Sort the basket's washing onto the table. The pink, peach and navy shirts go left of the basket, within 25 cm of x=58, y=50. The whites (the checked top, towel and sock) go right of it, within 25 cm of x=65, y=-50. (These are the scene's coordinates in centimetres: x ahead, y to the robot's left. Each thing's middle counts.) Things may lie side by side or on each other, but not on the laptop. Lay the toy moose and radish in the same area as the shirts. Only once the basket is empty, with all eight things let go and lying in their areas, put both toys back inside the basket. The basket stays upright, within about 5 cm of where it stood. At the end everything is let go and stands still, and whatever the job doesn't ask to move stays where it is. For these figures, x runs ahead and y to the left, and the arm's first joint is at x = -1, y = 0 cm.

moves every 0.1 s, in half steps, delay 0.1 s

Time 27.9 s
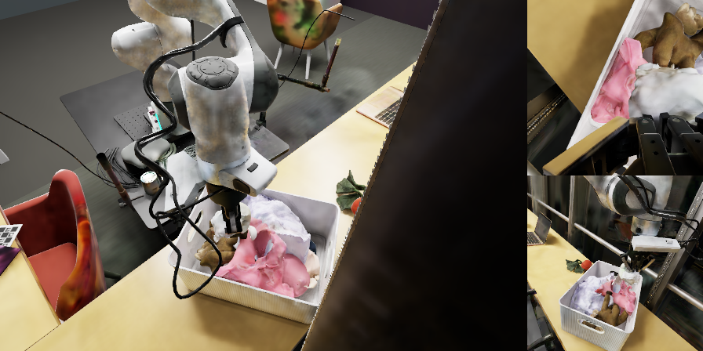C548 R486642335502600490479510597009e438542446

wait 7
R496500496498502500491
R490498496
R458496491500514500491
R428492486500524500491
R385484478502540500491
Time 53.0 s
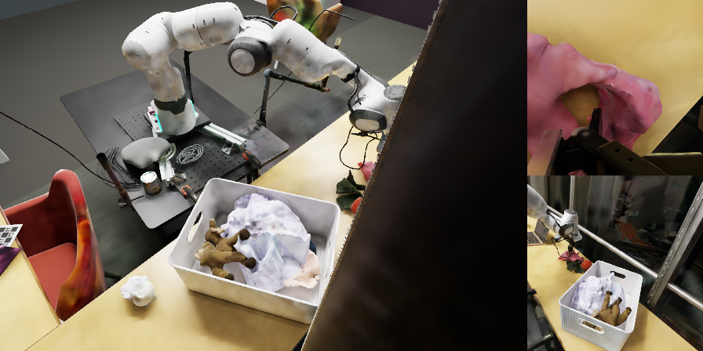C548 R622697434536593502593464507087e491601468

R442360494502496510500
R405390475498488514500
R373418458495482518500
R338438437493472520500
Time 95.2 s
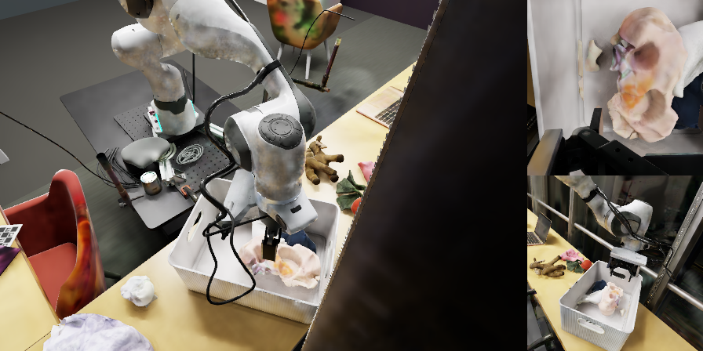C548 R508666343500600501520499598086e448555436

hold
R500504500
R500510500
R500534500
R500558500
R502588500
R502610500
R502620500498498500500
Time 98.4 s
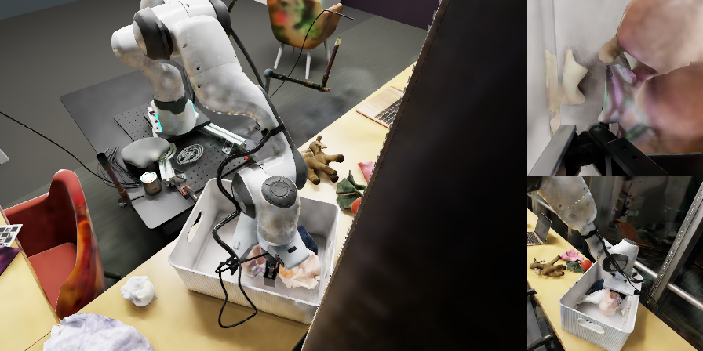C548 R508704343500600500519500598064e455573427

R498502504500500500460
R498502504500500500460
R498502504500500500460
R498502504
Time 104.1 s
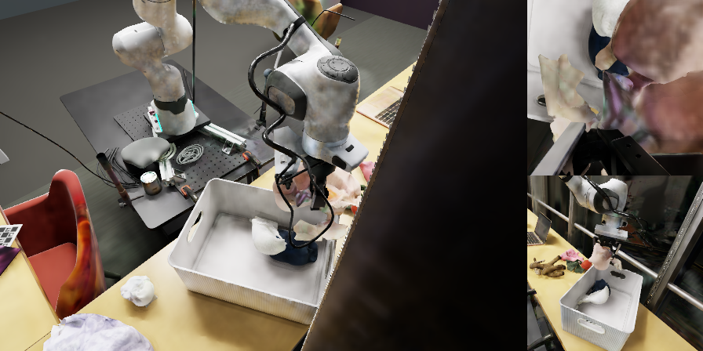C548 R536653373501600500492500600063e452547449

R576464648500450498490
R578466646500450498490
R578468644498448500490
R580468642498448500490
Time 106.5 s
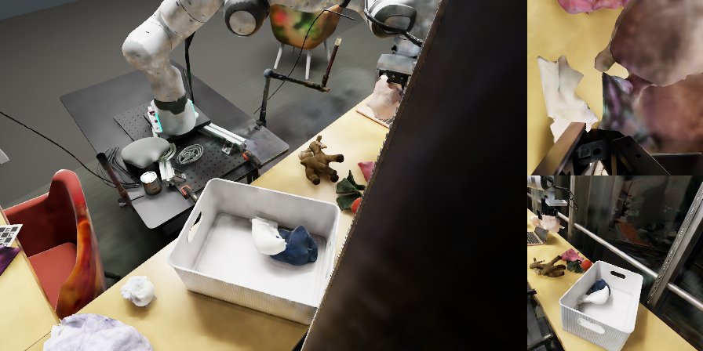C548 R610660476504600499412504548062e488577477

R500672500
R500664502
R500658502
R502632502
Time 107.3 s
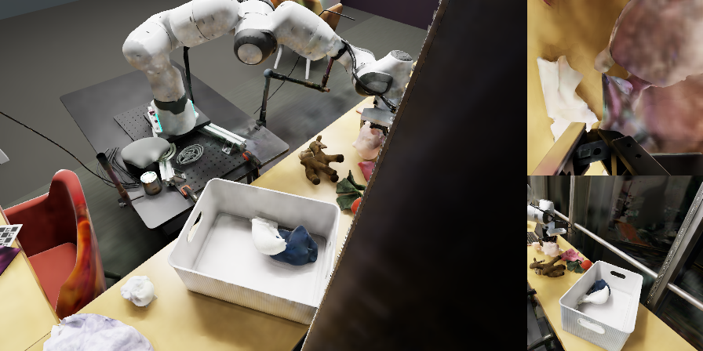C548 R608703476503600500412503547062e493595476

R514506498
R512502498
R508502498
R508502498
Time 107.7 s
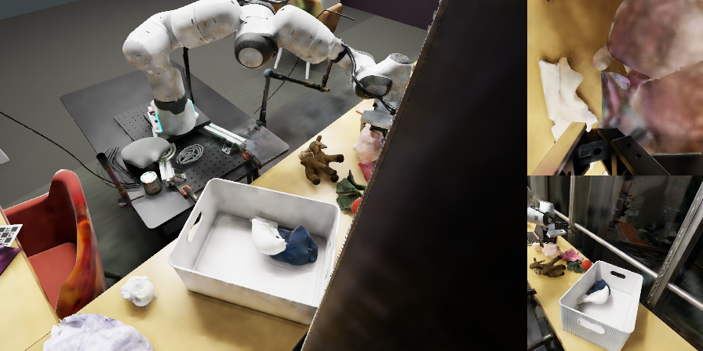C548 R609703476504600500412503547062e493597477

R506502498
R506502498
R504502498
hold
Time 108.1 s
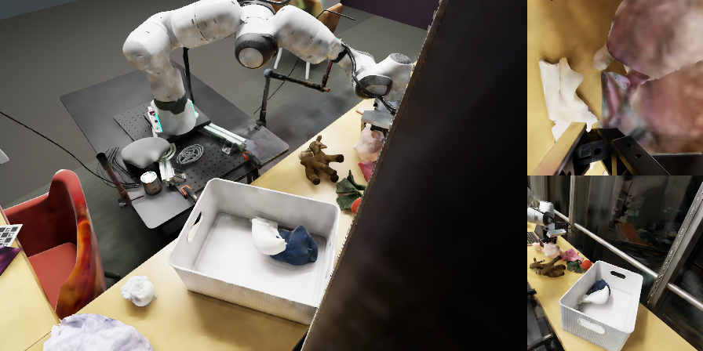C548 R609703476504600499412504547062e493598477

hold
hold
hold
R496502500
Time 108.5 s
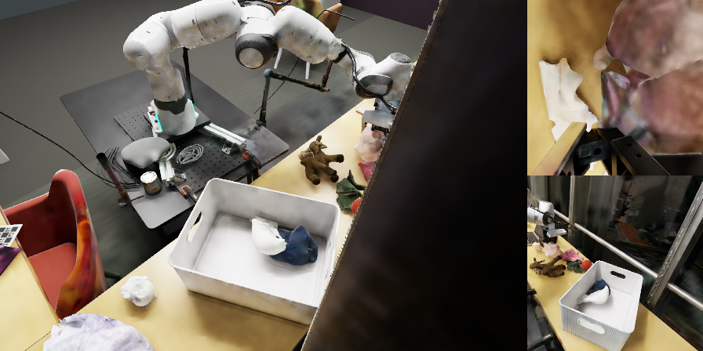C548 R610703476505600499412505547061e493598477

R496502500
R496502500
R496502500
R496502500
R496502500
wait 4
R498500500502500500524
R498498500502500500524
R498498500502500500524
R500494502502500500517
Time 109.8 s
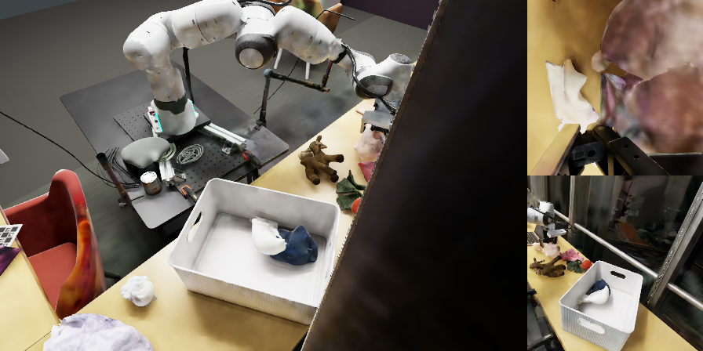C548 R609704475504600499412504547078e493598477

R504482504502500498507
R506472504
R506442504
R506414504
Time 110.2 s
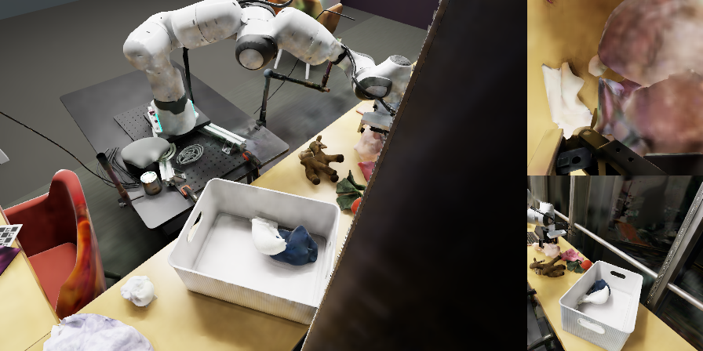C548 R609705475504600499411504546086e493598477

R504370504
R498338506
R488328504
R474334499
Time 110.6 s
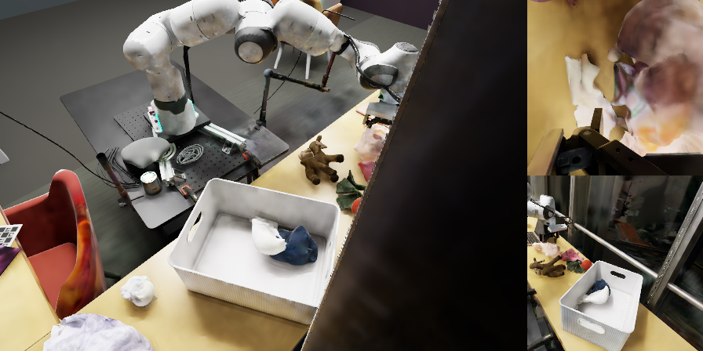C548 R612688474505600498412506547086e492591477

R447372478
R423406460504496504500
R390442431504494504500
R367462412502492504500
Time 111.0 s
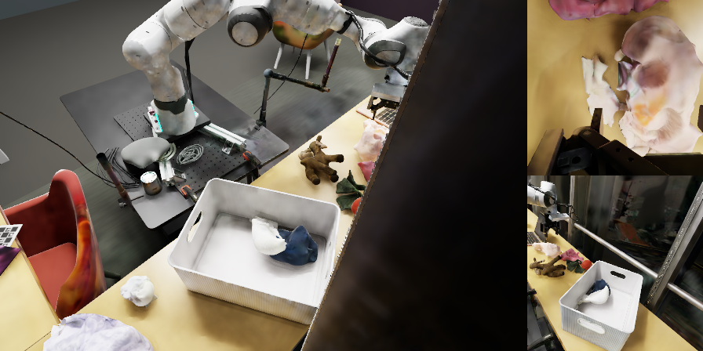C548 R607673468504600499411504546086e487578474

R351470399502490502500
R339470399502488500500
R333466401502488500500
R331464405502488498500
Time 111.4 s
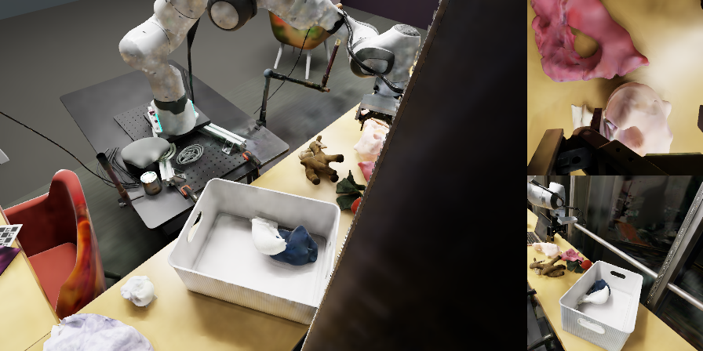C548 R590673449502600499409502542086e478564465

R333462407500488498500
R335464409500486498500
R337466411500486498500
R341468411500486496500
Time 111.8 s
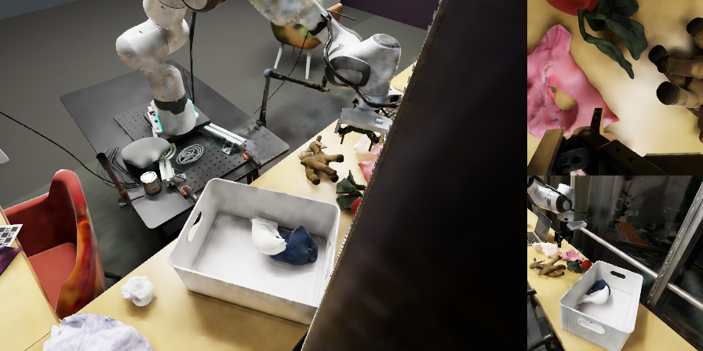C548 R569671430500600500407500536086e466553459

R345468411498486496500
R347470411498488496500
R349470411498488496500
R351470409498488496500
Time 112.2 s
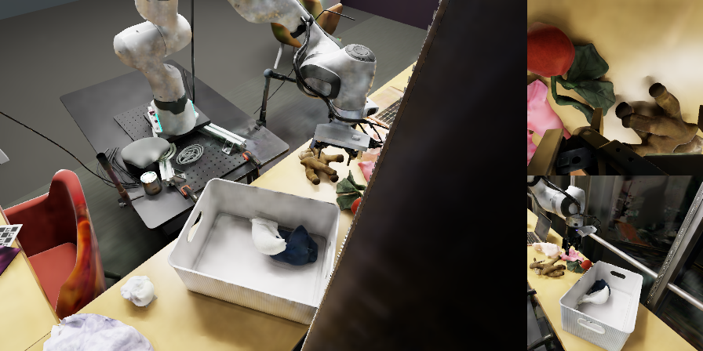C548 R549669412500600501405499531086e455545455

R353470407496486496500
R355472406496486498500
R357474406496486498500
R361476406496488498500
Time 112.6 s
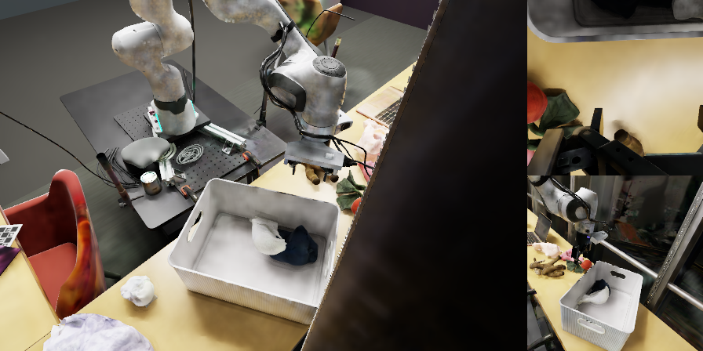C548 R528668393499600501403498525086e446541453

R365480408496490496500
R369482410498492496500
R388484427498494496500
R406484441496494496500
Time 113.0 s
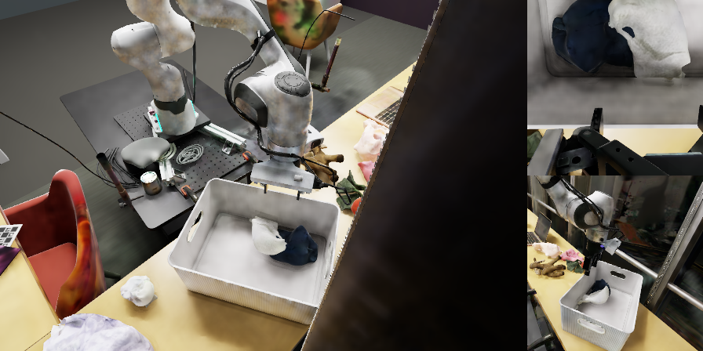C548 R508667376499600502402498522086e440540450

R439484470496496496500
R466484491
R486484508
R496484514
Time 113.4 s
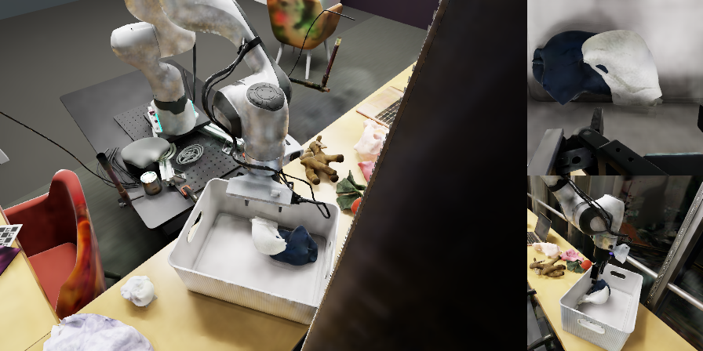C548 R500667370499600502402498520086e437540448

R498484516
R498484516
R498484516
R498484516
R495484518
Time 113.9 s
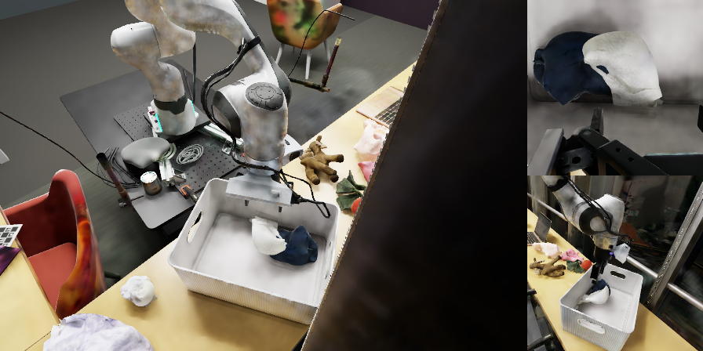C548 R501667369499600501402499520086e437540449

R496488516
R496494512
R496498506
hold
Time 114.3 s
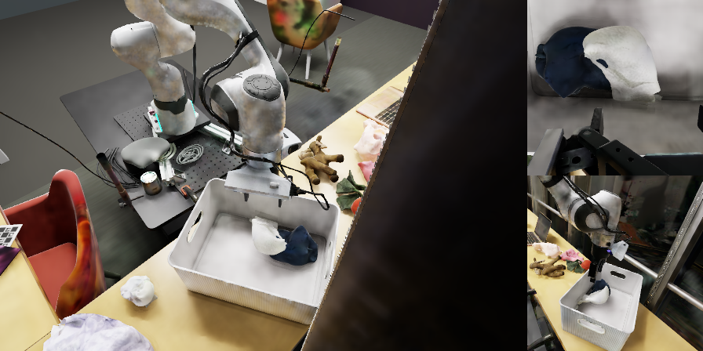C548 R500665372500600500402500520086e435538451

R500504496
R502504494
R504504496
R504504496
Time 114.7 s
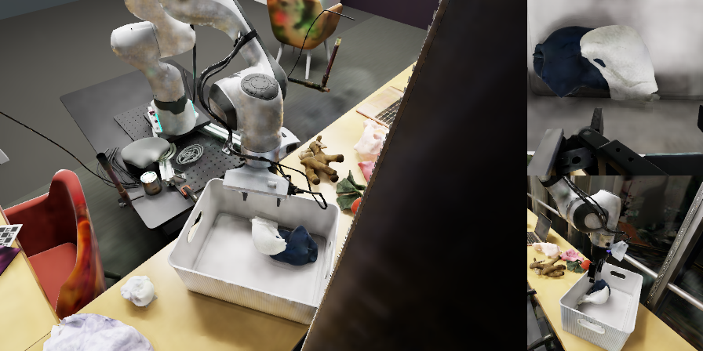C548 R500665372500600500402501520086e435538451

R506504496
R504504496
R504504496
R504504496
R504504496
R504502496
R504502496
R504500496
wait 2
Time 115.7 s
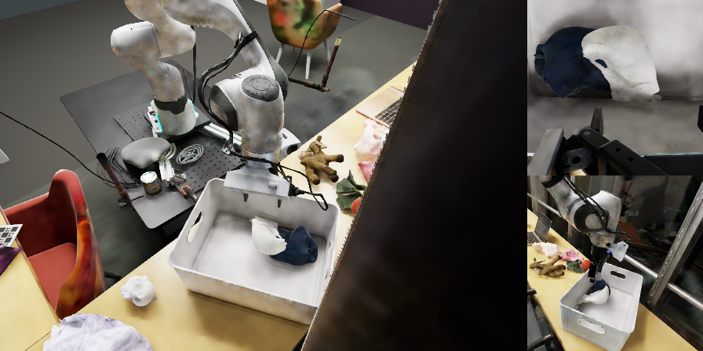C548 R500665371501600500402501520086e435538451

hold
hold
hold
R498506502500500502485
R498512502500500502485
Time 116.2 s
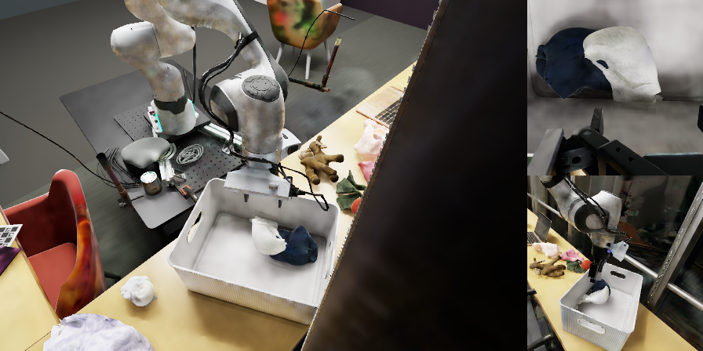C548 R500665371501600500402501520083e436538450

R498536502500498502487
R496558500
R496586498500494502500
R494606496498492502500
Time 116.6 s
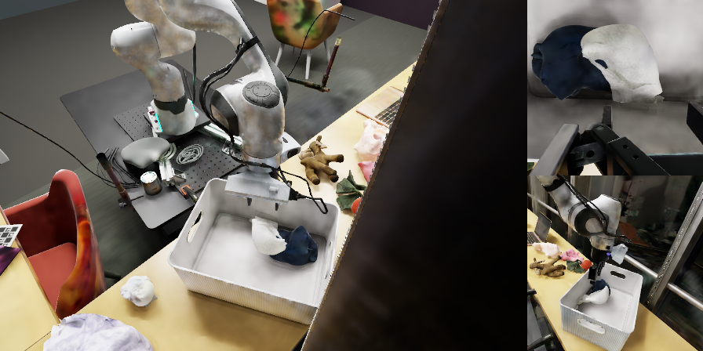C548 R501671372501600501402501520070e437541447

R492618494498492502500
R490622492496492502500
R490614492496494502500
R490606492496494504500
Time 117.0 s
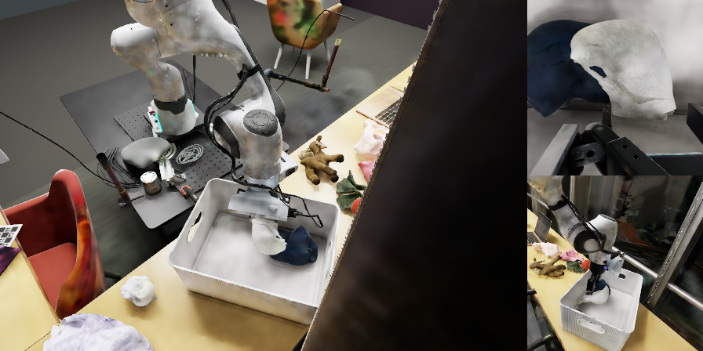C548 R500688372502600502402501518070e440547440

R492588490494496504500
R496572488494496504500
R498554488494496504500
R500542488494498504500
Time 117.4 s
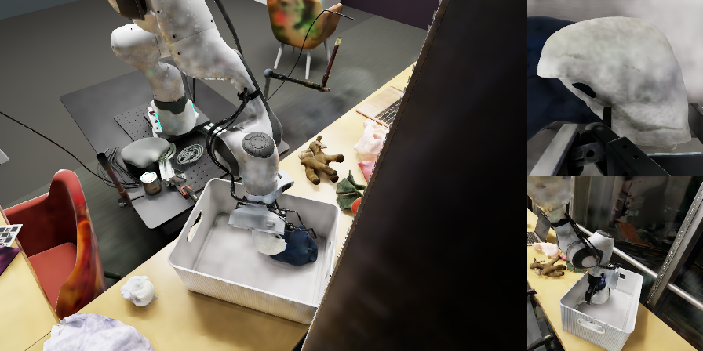C548 R499701373501600503401501517070e443553435

R500528488494498504500
R498518488494498504500
R498510490494498504500
R496504490494498504500
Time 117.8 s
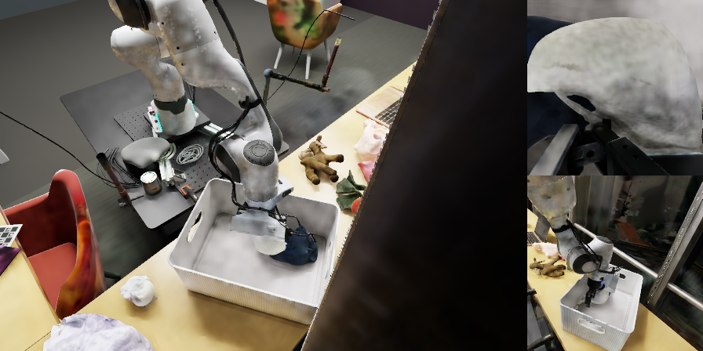C548 R500704372501600503401501516070e444556433

R496502492494498504500
R496502492494498504500
R496502494494498504500
R498502496
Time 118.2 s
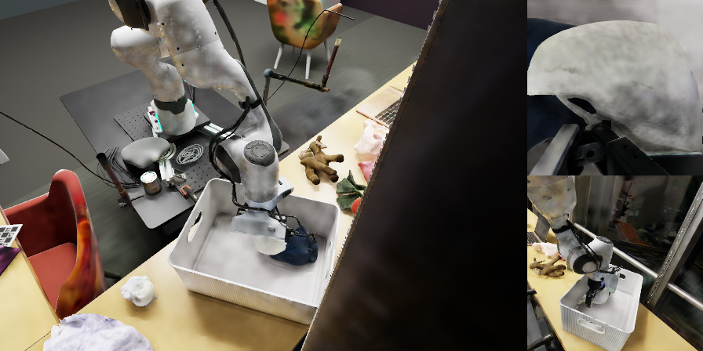C548 R499704371501600501401501515070e445556433

hold
hold
hold
hold
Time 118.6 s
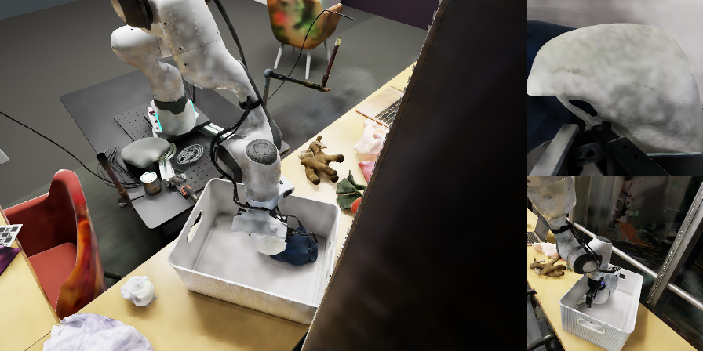C548 R500704371500600500401500515070e446556433

hold
hold
R498500500500502500460
R498500500500500500460
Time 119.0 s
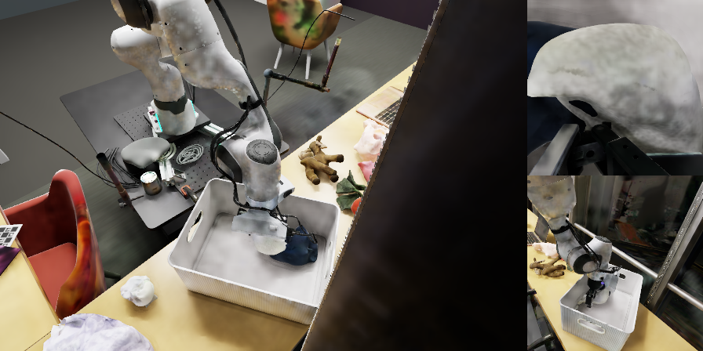C548 R500704371500600500401500515068e446557433

R498500502500500500460
R494502504502500500460
R494502504502500500460
R494502504502500500460
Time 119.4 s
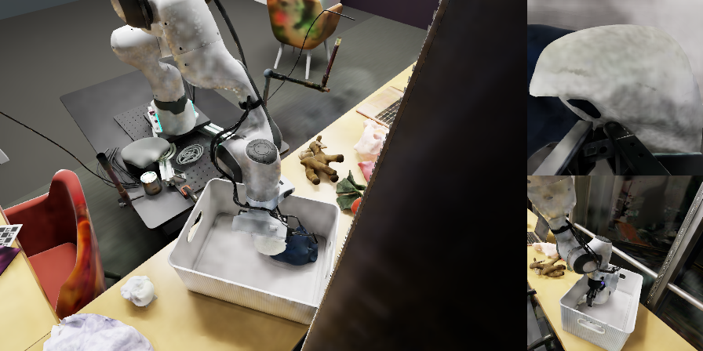C548 R500704371500600499401500516054e446557433

R496502504502500500460
R496502504
R496502504
R496502504
R496502504
R496500504
R496496504
R496478504
R496458506
R496420506
R498382504
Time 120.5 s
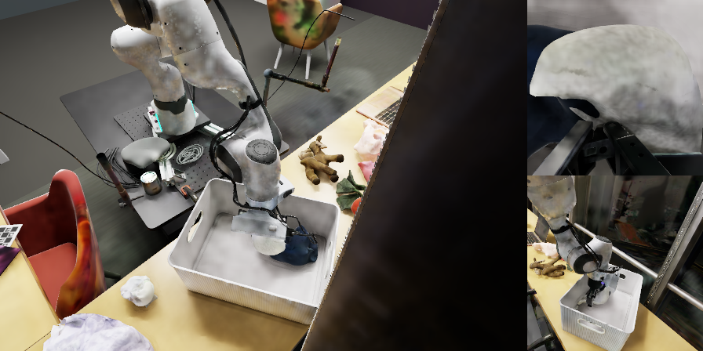C548 R499703371499600500401500516054e445555434

R502346504
R502324508
R502316514
R499318518
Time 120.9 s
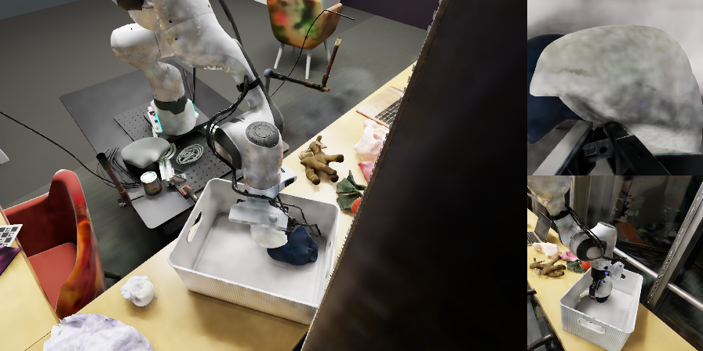C548 R499685369499600499401499517054e440547441

R499336518
R499352518
R501390518502496496490
R503420518502496496490
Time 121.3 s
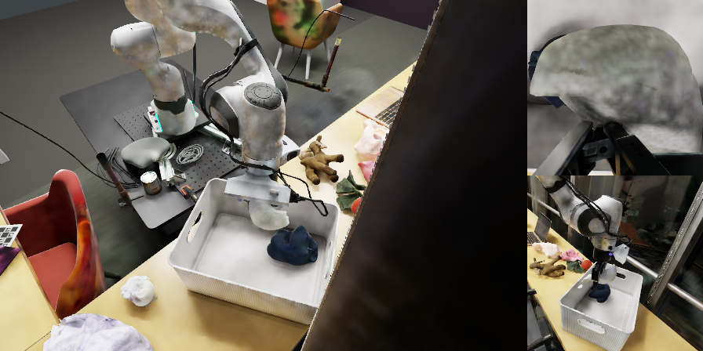C548 R499664369498600499402498517054e436539449

R504450516504496496490
R506468514504496496490
R506476512504496494490
R508478510502496494490
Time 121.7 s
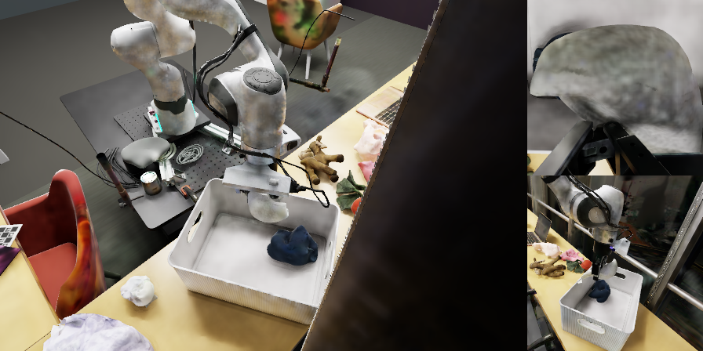C548 R498661370498600499402498517054e434537452

R508478510502496494490
R510476510502496494490
R508476508
R504480506
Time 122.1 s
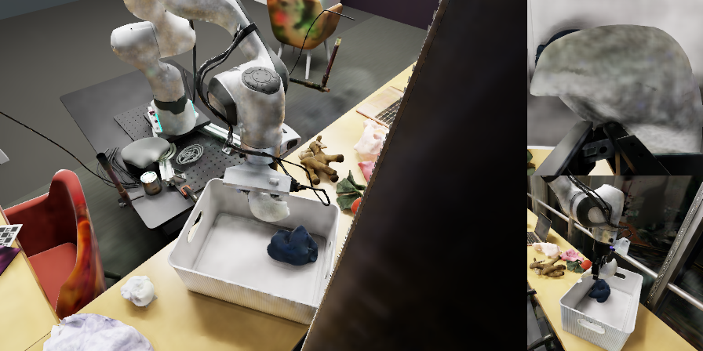C548 R499660370499600500401499516054e434537452

R500488506
R498496504
R498504502
R498506500
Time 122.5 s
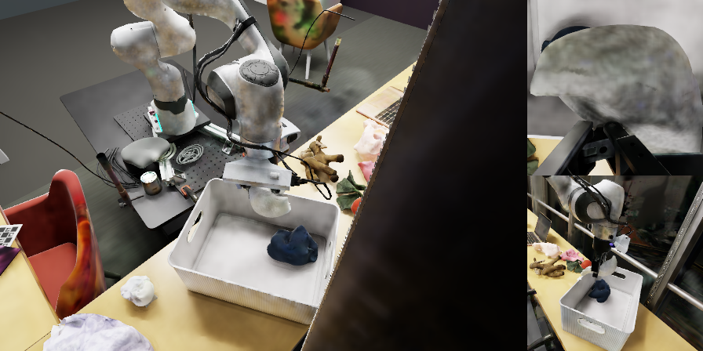C548 R499658371500600500401500515054e433536454

R500504498
R502502496
R502502496
R504502496
R504502496
R504502496
R504502496
R504502496
R504502496
R504502496
R504502496
R504502496
R504502496
R496502496500502500490
R490502494500504500490
R463500483500518500490
R435498472500532500490
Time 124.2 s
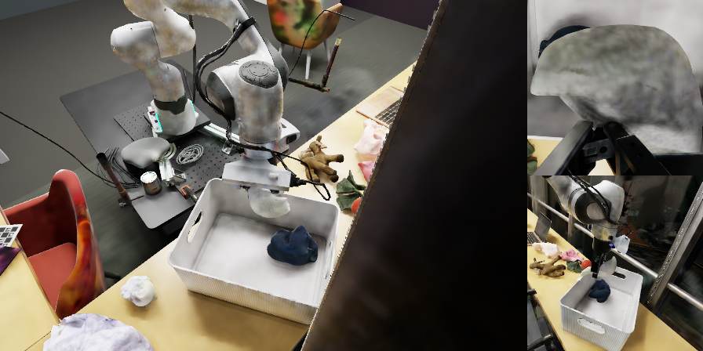C548 R498658371500600500401500516054e433536453

R395494451500558500490
R368490440500580500490
R354486426498598502490
R354482418498610502490
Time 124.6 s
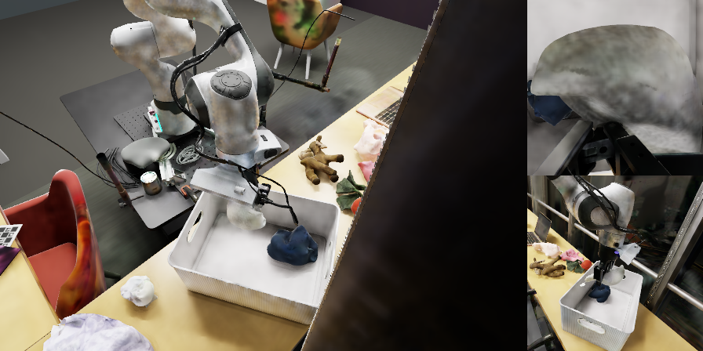C548 R482659361500600501412500547054e430536452

R375480404498616500490
R393480395500620500490
R418488377502620500490
R434496362504620500490
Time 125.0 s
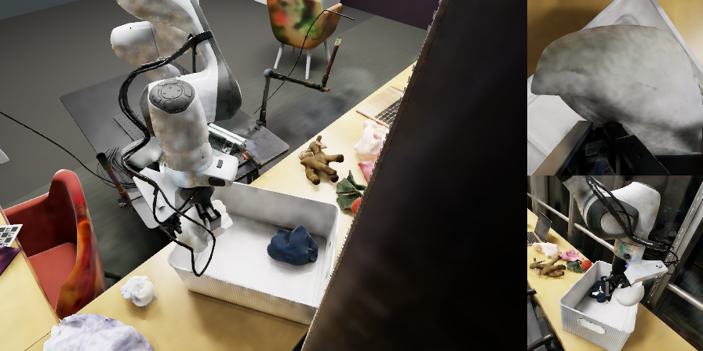C548 R463655346501600499452502588054e427538447

R457506345504618500490
R473512331504614502490
R491526326504598502490
R503540326504582502490
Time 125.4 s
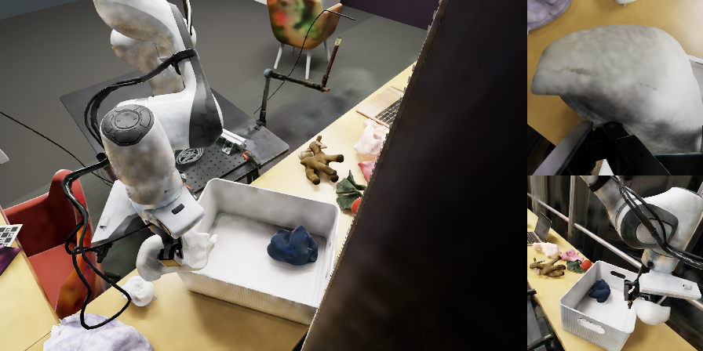C548 R456655324501600499506501600054e429548435

R511574350502558504490
R512604374502538504490
R509642412502522504490
R504664442502514504490
